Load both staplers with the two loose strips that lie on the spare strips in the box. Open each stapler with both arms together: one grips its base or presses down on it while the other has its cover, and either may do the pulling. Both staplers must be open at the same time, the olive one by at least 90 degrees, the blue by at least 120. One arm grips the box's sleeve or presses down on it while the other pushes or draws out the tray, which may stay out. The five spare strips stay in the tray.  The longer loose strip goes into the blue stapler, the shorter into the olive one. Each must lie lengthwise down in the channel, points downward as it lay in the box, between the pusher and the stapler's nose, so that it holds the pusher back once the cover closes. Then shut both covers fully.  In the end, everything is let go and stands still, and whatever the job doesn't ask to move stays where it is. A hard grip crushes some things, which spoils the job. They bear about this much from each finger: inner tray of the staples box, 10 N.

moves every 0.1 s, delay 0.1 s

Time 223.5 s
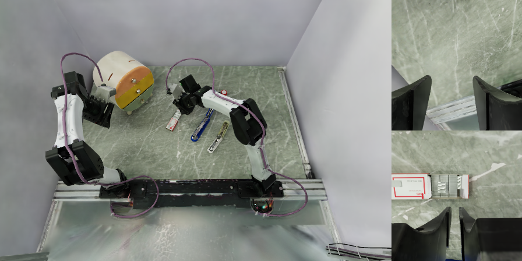C563 R480726395444579525540499592011 L400695360512595529592500461052

R492495513502499505500 L504496496502502497500
R493492513503499504500 L506496496501502497500
R493490513504499504500 L506496496501502498500
R493490513505499504500 L506496497501502498500
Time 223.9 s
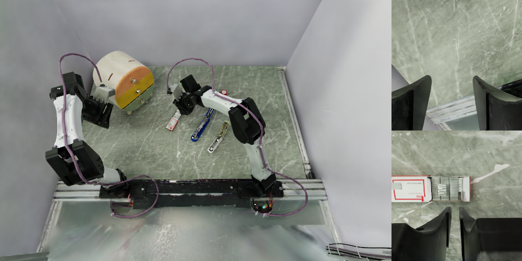C563 R480727395443579523540502591011 L399695360513595529592500461052

R494492513505499503500 L506496497501502498500
R495493512504500503500 L505498497
R495494510504500502500 L503499498
R497496506503499502500 L502500499
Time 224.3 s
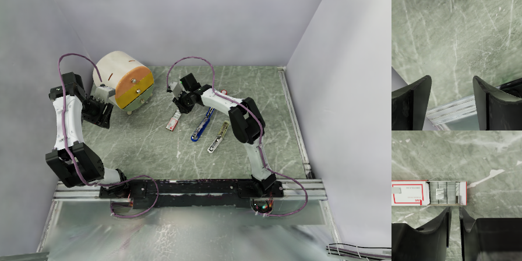C563 R479726397441577525541501591011 L401694359515594530591499459052

R498498503
hold
hold
hold
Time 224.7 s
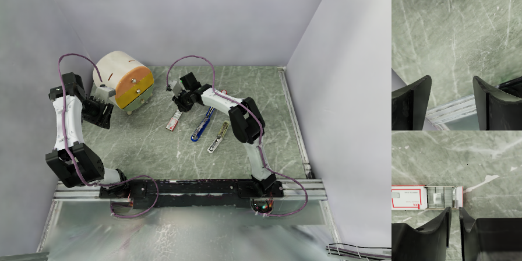C563 R478725398440576526540500592011 L401694359515594530591498459052

hold
hold
R498505503500501499500
R496507506
